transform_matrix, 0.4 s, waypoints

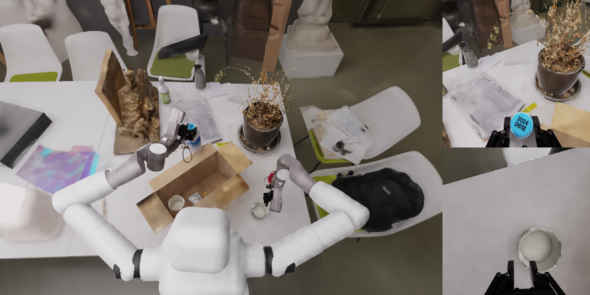R 285 -309 112, -33 10 -94, 29 96 0, 22. L 532 60 436, 79 -43 -44, -49 -87 -2, 30. Camera -95 -42 1305, 52 -2 -86, -3 -100 1
right matrix: -0.902 0.285 -0.325 0.285 0.267 0.958 0.101 -0.309 0.340 0.004 -0.940 0.112; gripper: 0.022
left matrix: 0.373 -0.492 0.786 0.532 -0.236 -0.870 -0.432 0.060 0.897 -0.024 -0.441 0.436; gripper: 0.030

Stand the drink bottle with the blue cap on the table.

right matrix: -0.901 0.285 -0.326 0.285 0.267 0.958 0.101 -0.309 0.341 0.004 -0.940 0.111
left matrix: 0.396 -0.536 0.745 0.568 -0.274 -0.844 -0.462 0.139 0.877 -0.021 -0.481 0.375; gripper: 0.000
